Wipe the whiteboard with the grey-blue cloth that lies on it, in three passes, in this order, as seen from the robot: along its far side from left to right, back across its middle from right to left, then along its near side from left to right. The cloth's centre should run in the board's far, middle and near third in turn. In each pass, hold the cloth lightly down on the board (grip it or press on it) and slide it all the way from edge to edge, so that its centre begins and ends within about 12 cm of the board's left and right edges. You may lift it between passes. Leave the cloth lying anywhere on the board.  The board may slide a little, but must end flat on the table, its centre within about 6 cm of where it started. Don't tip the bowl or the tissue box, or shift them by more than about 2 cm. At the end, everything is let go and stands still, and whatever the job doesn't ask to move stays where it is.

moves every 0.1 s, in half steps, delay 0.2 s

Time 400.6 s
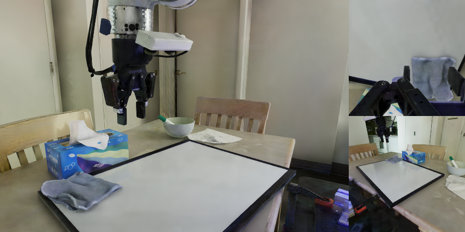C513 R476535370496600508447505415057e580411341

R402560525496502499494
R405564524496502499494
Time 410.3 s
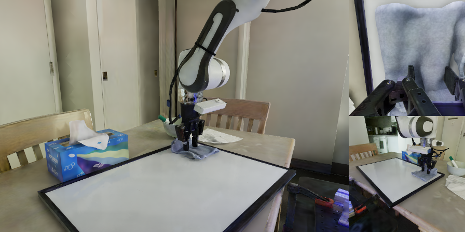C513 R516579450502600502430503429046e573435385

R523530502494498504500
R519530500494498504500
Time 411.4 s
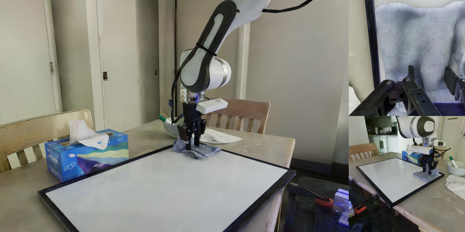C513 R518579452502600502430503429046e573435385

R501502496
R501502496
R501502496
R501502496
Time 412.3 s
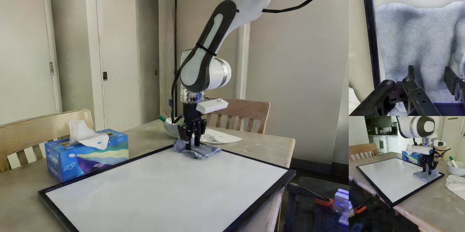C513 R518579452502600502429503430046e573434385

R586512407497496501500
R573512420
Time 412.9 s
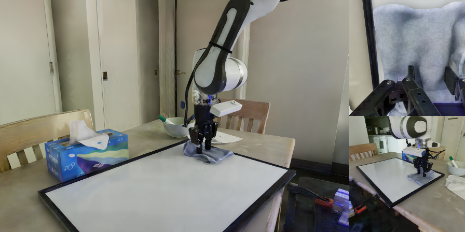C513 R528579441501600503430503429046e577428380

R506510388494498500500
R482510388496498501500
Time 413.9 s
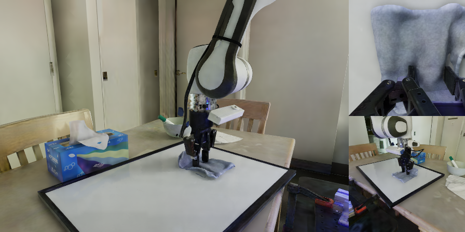C513 R521579414501600501432501427046e573423370

R442510418
R440508417
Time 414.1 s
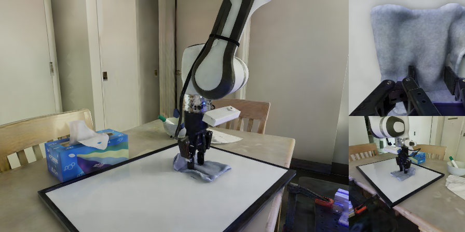C513 R516579410501600501432501427046e572423368

R433510413
R441512426
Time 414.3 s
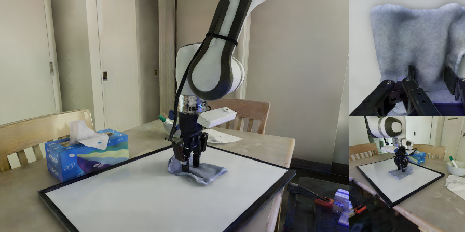C513 R513579405501600501432501427046e570423366

R437510425
R435510426
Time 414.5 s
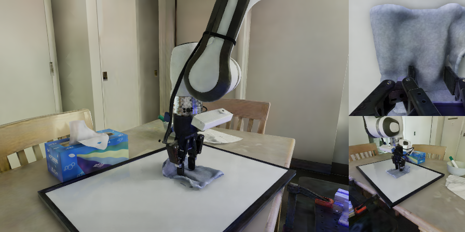C513 R509579400501600501432501427046e568423364

R425512423
R435514437
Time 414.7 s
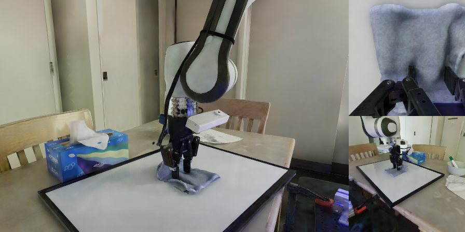C513 R505579395501600501432501427046e566423362

R434516434
R430518433
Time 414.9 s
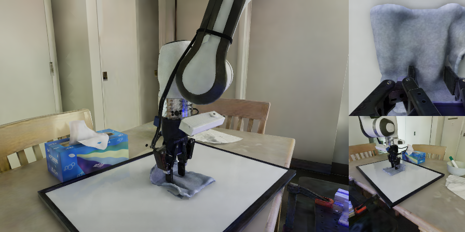C513 R501579390500600501432501427046e565423361

R425518425
R436520435
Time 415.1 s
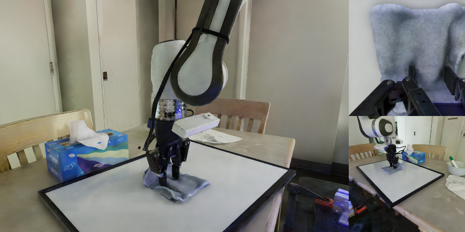C513 R497579386500600501432501427046e563424359

R435522432
R432522429
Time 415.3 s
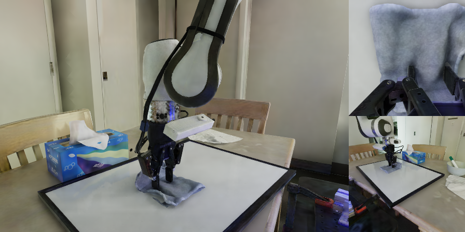C513 R492579382500600501432501427046e561425358

R425524423
R437526433
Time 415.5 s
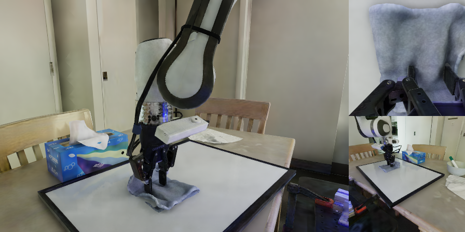C513 R488579378500600501432501427046e559425356

R436528429
R435526426
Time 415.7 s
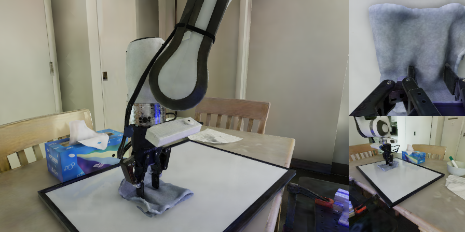C513 R484579373500600501432501427046e557426354

R429526420
R440526430
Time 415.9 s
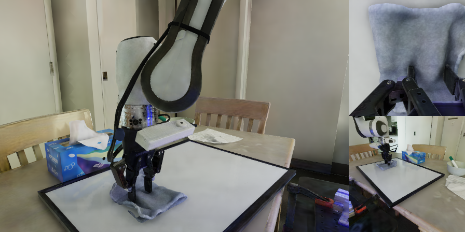C513 R480579369500600501432501427046e555427353

R457526419
R472526410
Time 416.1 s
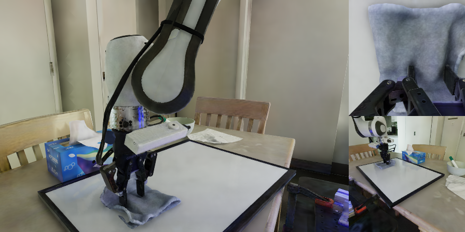C513 R476579365500600501432501427046e553428351

R485526416
R514526414
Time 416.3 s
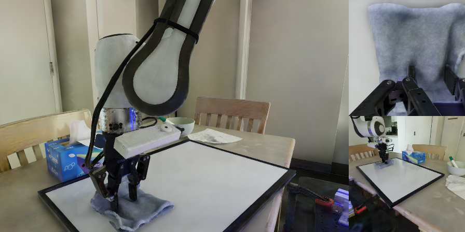C513 R473579360499600502432501427046e552429349

R539528414
R563528412
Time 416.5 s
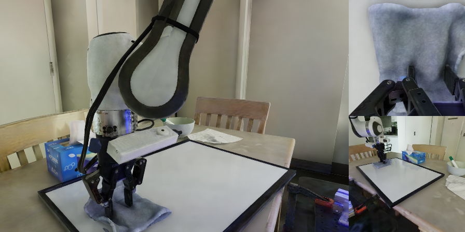C513 R471579355499600501432501427046e551429347

R563526425
R588522438
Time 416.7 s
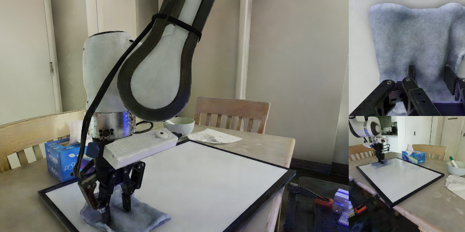C513 R472580351499600501432500427046e551429346

R607520451
R606520463
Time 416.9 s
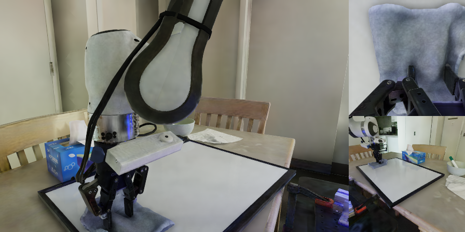C513 R474580347499600501432500427046e552428344

R611516492
R614516519
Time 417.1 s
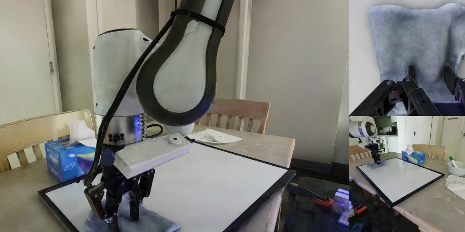C513 R477580345498600501432499427046e553427343

R614516542
R596514540
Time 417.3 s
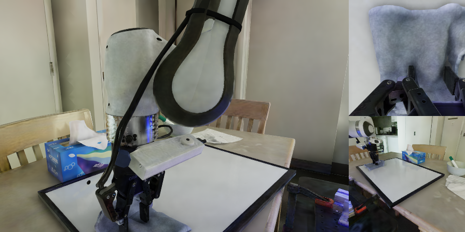C513 R483580344498600500432499427046e556424342

R595514550
R594512559
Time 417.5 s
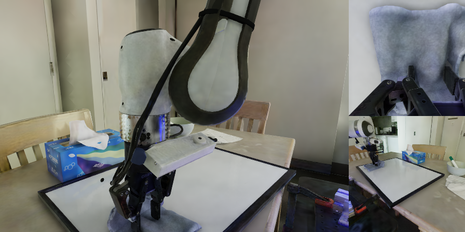C513 R489580346498600500430499428046e558423343

R597512568
R586512558
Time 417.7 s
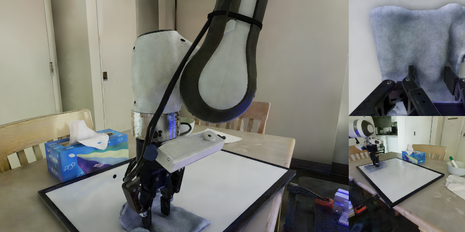C513 R493580349499600500430499429046e560422344

R586510558
R588510558
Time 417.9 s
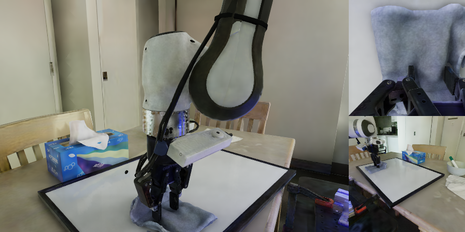C513 R498580354499600500430500429046e562421346

R592508564
R581508554
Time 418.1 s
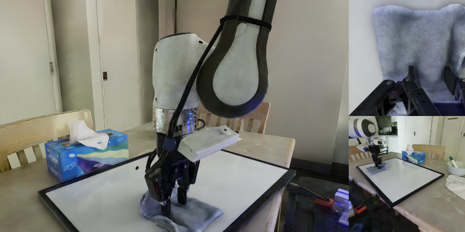C513 R502580359499600500430500429046e564420347

R582510556
R584510557
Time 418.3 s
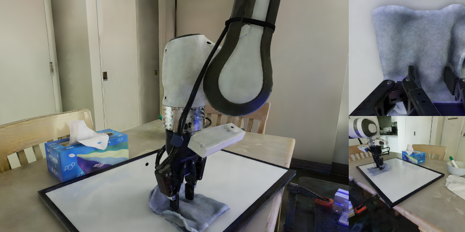C513 R507579363499600500430500429046e566419349

R588508563
R577508553
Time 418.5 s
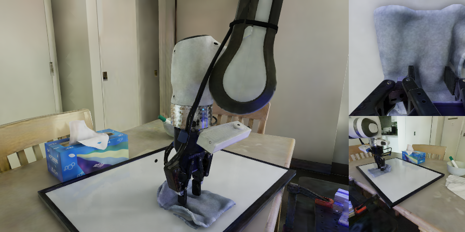C513 R510579366500600500430500429046e567418350

R581506554
R580506556
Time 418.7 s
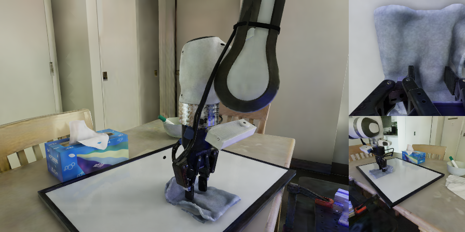C513 R515580372500600500430500429046e569418352

R586506562
R574506549
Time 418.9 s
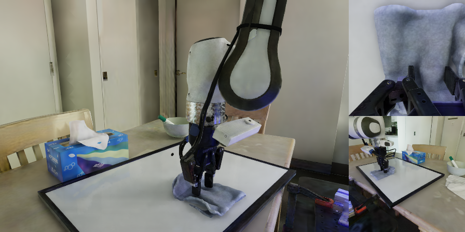C513 R520580376500600500430500429046e571417354

R575508552
R577508553
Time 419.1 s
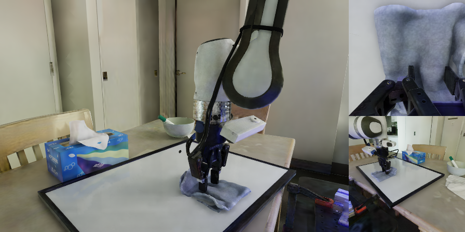C513 R524579381500600500430500429046e573417356

R582506561
R572508549
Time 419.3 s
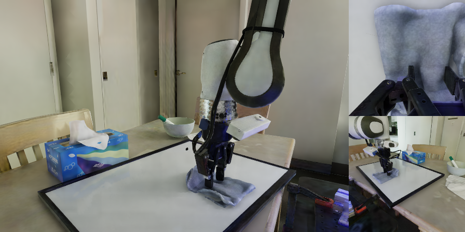C513 R528580385500600500429500429046e575417357

R573508551
R572508553
